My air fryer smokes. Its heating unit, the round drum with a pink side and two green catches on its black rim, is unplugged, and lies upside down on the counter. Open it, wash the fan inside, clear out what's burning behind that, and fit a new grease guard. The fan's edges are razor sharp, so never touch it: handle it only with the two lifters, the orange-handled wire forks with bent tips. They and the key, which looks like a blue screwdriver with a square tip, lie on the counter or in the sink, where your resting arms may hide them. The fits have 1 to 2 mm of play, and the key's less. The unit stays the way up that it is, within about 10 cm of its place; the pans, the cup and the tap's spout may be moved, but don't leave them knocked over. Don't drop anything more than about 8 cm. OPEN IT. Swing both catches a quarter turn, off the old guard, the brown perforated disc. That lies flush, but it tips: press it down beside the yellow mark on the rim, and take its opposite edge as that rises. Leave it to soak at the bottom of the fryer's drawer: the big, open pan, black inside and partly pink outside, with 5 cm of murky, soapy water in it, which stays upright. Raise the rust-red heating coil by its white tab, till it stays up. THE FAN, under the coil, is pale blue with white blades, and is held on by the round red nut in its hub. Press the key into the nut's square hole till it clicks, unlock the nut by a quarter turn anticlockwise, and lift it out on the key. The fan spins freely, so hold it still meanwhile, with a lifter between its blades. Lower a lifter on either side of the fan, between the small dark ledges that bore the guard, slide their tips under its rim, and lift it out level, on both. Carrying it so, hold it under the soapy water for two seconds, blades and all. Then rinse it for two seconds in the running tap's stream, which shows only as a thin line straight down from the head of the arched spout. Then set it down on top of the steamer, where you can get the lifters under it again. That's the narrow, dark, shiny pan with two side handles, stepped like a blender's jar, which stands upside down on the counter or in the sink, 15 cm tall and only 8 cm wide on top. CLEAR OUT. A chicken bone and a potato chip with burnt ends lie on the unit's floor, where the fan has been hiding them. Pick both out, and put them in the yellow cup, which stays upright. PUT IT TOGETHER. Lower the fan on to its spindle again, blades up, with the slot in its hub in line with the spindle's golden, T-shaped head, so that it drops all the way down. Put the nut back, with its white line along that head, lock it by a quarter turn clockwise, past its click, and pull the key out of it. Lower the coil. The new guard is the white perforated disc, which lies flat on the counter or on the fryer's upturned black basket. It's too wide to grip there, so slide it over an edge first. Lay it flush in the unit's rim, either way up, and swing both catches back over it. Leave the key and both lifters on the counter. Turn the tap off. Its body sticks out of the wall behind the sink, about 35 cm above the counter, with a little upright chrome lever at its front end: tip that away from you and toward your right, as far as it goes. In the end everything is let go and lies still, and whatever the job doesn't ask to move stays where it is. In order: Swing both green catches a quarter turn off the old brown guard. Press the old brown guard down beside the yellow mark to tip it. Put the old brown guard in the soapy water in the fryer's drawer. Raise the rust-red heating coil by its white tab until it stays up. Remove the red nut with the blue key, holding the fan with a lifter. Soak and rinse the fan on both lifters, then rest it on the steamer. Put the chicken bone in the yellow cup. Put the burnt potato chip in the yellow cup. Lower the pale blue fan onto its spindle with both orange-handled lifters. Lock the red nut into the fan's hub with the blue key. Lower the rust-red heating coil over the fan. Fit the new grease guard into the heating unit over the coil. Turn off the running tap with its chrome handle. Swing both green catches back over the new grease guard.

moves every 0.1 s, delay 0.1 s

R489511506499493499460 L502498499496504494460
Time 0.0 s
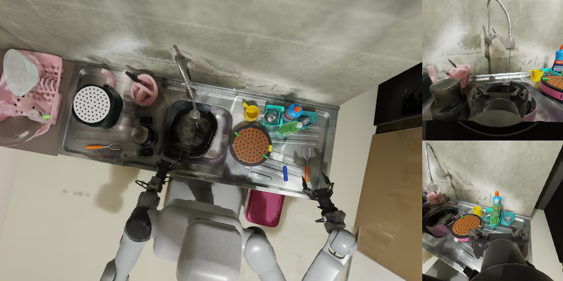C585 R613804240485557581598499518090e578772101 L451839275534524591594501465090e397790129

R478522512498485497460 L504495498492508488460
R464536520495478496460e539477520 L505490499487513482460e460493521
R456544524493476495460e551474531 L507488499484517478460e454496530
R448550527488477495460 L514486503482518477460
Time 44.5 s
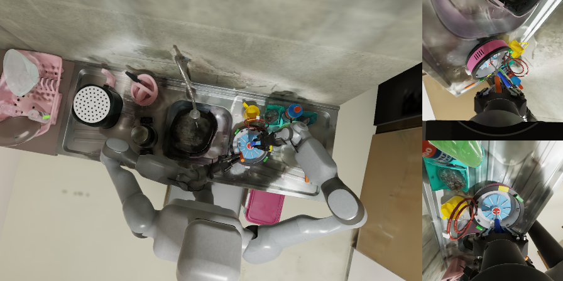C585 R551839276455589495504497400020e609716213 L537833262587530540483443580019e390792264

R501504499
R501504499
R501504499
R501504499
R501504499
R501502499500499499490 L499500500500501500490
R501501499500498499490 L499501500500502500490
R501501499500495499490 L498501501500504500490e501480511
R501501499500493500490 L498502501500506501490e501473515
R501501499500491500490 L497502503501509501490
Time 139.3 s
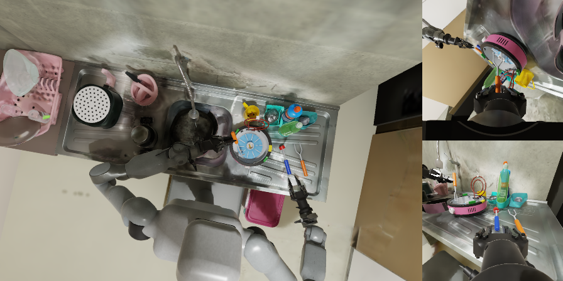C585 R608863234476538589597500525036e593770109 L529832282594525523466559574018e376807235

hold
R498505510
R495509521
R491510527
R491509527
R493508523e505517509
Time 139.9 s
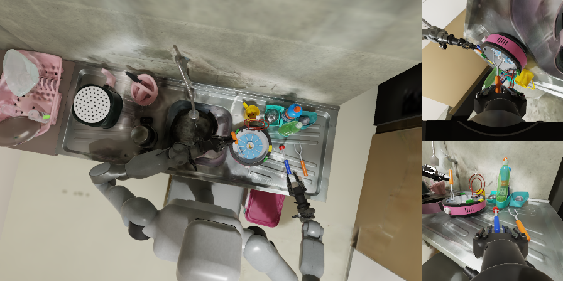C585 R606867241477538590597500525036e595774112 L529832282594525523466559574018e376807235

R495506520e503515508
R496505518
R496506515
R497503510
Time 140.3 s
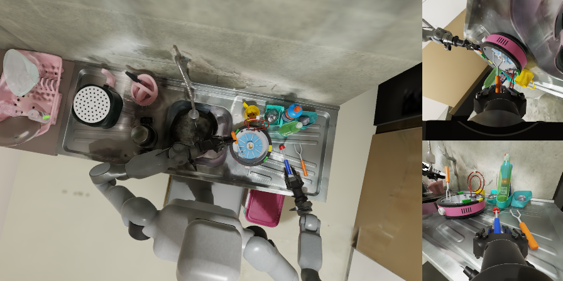C585 R604870248477538590597500525036e596779115 L529832282594525523466559574018e376807235

R499501504
hold
hold
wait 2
R500500500499500500464
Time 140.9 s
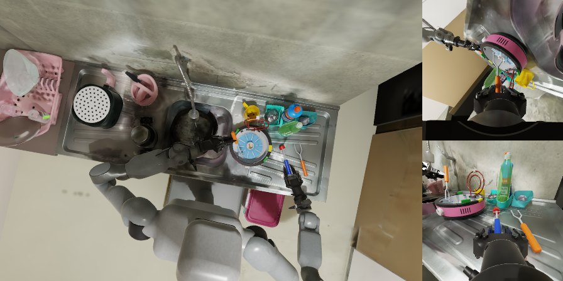C585 R604870249477538590597500525036e597780116 L529832282594525523466559574018e376807235

R500500500499500500464
R499499501500500500475
R499499501500500500481
R499499500500500500481
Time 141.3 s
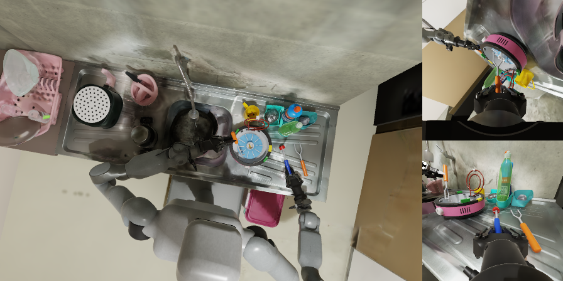C585 R604871249477539589597500525020e597780116 L529832282594525523466559574018e376807235

R500499500500500500481
R500486500501500499490
R500473501
R493460504506503490490
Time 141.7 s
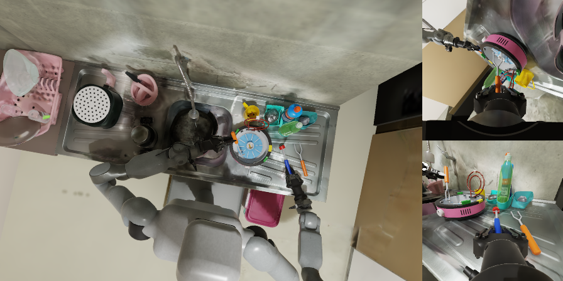C585 R604867250477538589597500525020e596778115 L529832282594525523466559574018e376807235

R487454504511505481490
R477451505514504474490
R479452507515504470490
R477451509515501468490
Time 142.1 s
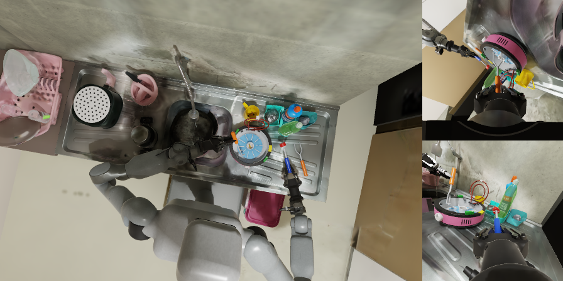C585 R599850253492530595592465519020e586776106 L529832282594525523466559574018e376807235

R477454508513499468490e458517482
R478455508512496467490e466514487
R479457507511493467490
R478462504510488467490
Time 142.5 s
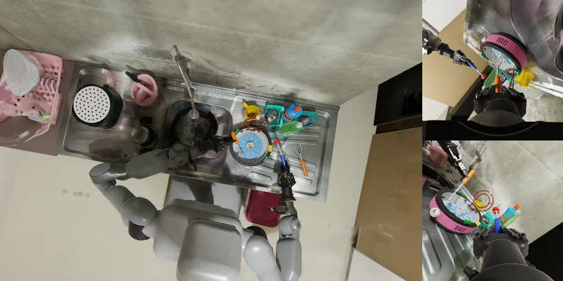C585 R589833256498516599563423514020e573780100 L529832282594525523466559574018e376807235

R478465503510484468490
R479473500510480470490
R479478498511477471490
R482485497511475473490
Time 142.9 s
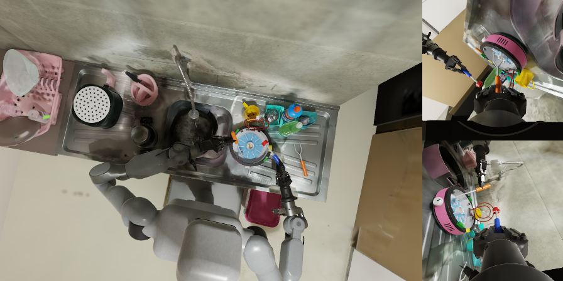C585 R578820256477507597519402511020e575780101 L529832282594525523466559574018e376807235

R482487498512474474490e548489524
R484491499513473475490e559483533
R479497498512470476490
R482500500513471477490
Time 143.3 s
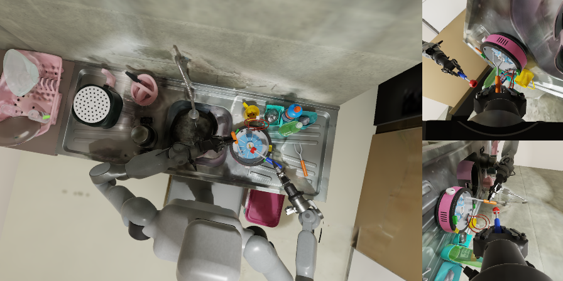C585 R570815254444505583481402493020e591777110 L529832282594525523466559574018e376807235

R484498503515471477490e557476553
R485499505516471477490e557466560
R482504503514470476490
R484504505514471476490
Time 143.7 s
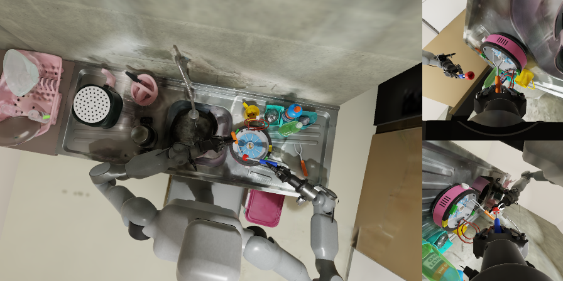C585 R563815254418514556460417461020e611770130 L529832282594525523466559574018e376807235

R486501509515471477490
R487500512515471477490e527472563
R488501513515472476490
R488501514514472477490
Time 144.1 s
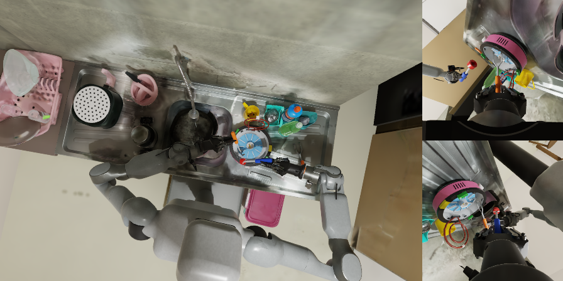C585 R557817256410535526458443430020e622761152 L529832282594525523466559574018e376807235

R488501515514472477490
R490500519515471477490
R490499520514471478490
R491499521514471478490
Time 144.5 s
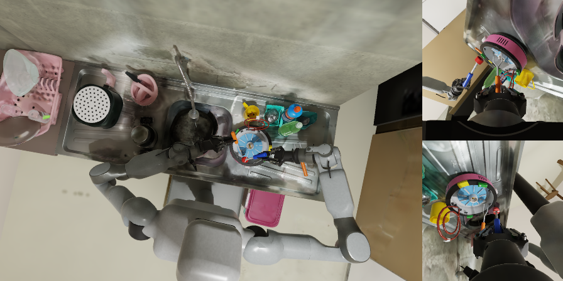C585 R554819262420561501476470408020e626750175 L529832282594525523466559574018e376807235

R491499521514470479490
R492499522514470480490
R492500523513470481490
R494504520511475485490
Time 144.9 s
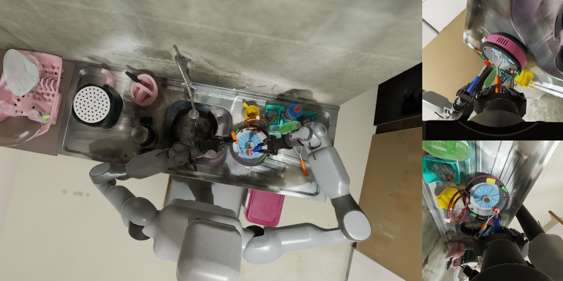C585 R552820269444582486510491401020e622737197 L529832282594525523466559574018e376807235

R497509518509479489490e479472535
R499517511506487493490e484480523
R500522506503494495490
R500524501501498498490
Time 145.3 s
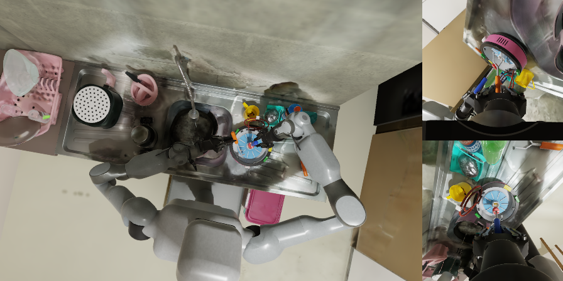C585 R551824275460590485534499406020e616729210 L529832282594525523466559574018e376807235

R500525498
R500516497e497498506
R500506498e497496504
hold
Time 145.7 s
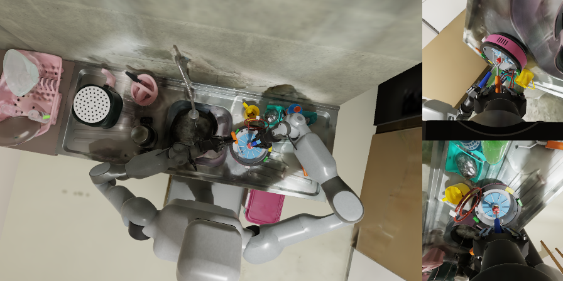C585 R551832275461591484535498406020e615729212 L529832282594525523466559574018e376807235

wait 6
R500502499
R501504499
R501504498
R500505497
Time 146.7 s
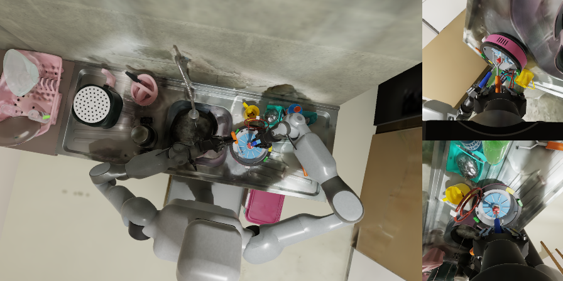C585 R551832275462591485535499406020e615729212 L529832282594525523466559574018e376807235

R500507497
R501506497
R501506497e498496501
R500506497e497495501
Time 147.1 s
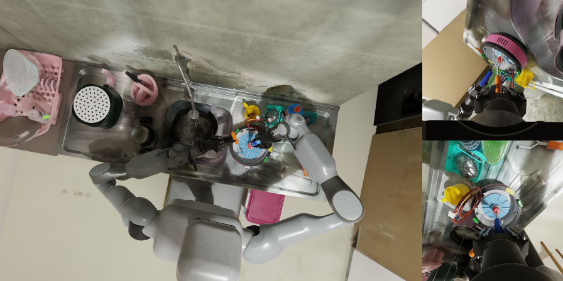C585 R551834275461591485535499406020e615729212 L529832282594525523466559574018e376807235

R501505497
R499504499
R499505501
R499505500
